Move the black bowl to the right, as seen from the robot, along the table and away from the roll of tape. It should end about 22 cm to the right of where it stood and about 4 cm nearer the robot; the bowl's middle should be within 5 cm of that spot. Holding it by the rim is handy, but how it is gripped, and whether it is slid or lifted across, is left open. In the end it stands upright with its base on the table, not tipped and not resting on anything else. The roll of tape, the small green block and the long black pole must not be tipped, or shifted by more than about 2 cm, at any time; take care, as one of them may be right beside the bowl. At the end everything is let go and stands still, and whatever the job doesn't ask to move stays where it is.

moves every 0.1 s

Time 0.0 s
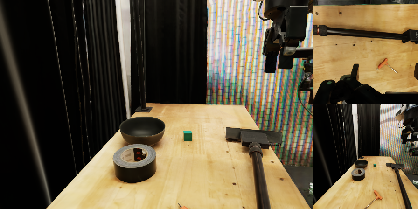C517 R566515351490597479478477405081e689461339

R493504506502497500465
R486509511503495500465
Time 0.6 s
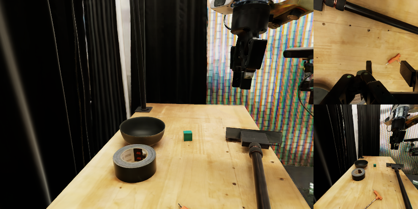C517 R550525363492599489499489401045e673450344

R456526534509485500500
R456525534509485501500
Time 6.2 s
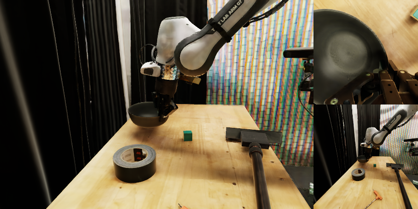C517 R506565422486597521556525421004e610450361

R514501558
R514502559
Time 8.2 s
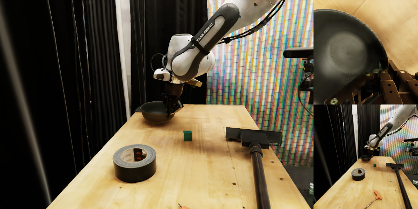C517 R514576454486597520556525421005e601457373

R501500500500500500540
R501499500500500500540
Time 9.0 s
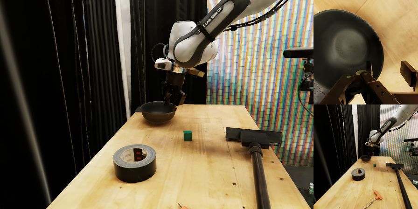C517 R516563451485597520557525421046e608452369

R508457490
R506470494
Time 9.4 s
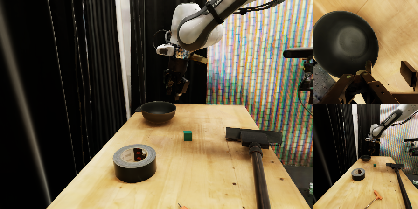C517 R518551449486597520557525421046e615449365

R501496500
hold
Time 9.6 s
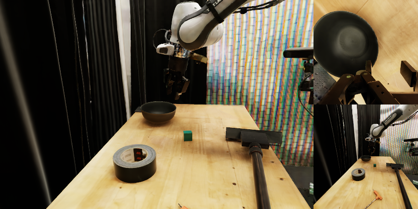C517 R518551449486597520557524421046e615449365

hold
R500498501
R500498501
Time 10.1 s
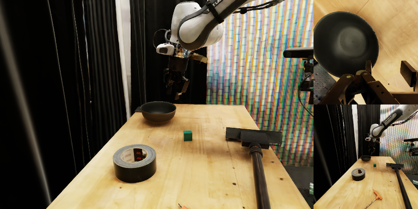C517 R518551449486597520557525421046e615449365

hold
hold
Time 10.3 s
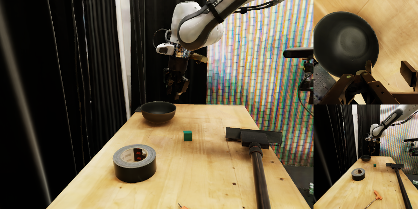C517 R518551449486597520556525421046e615449365

hold
hold
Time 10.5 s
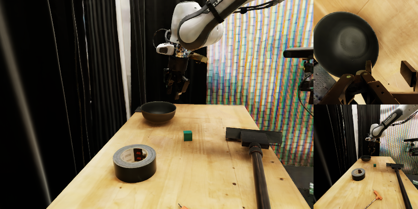C517 R518551449486597520556525421046e615449365

hold
hold
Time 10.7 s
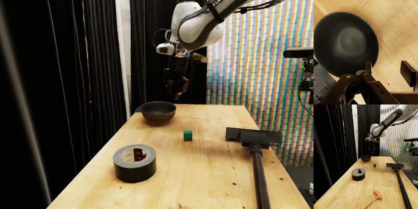C517 R518551449486597520556525421046e615449365

hold
hold
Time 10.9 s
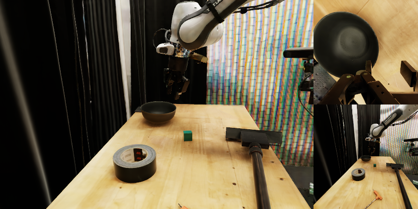C517 R518551449486597520556525421046e615449365

hold
hold
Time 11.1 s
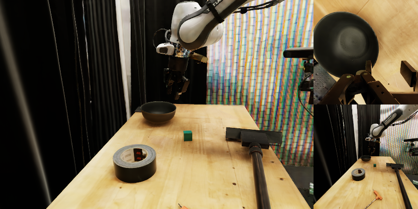C517 R518551449486597520556525421046e615449365

done
